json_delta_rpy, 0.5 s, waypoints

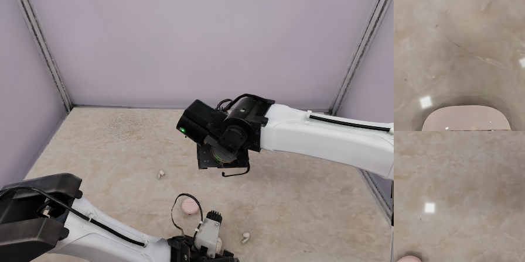R 291 -53 193, 60 0 -80, 5 -100 3, 62. L 139 -27 18, 70 -23 -68, -33 -94 -2, 76. Camera -146 -6 657, 75 2 -66, 3 -100 0

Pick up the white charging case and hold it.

{"left": {"position": {"x": 0.0, "y": -0.9, "z": 0.3}, "rotation": {"roll": -0.3, "pitch": 0.0, "yaw": 0.0}, "grip": 0.76}}
